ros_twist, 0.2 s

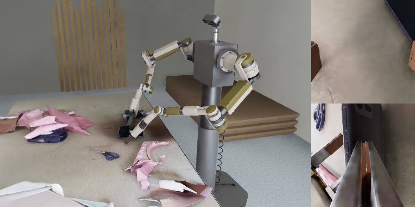R 592 -57 81, 47 57 -68, -21 -67 -71, 0. L 623 36 20, 53 -39 -75, -59 -81 0, 84. Camera 1032 1673 881, -32 -88 -34, -94 34 0

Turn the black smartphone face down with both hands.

right_twist: {linear: {x: 0.006, y: 0.062, z: 0.018}, angular: {x: 0.06, y: -0.03, z: 0.00}}
right_gripper: {position: 0.000}
left_twist: {linear: {x: 0.025, y: 0.017, z: 0.002}, angular: {x: 0.21, y: 0.26, z: -0.29}}
left_gripper: {position: 0.084}
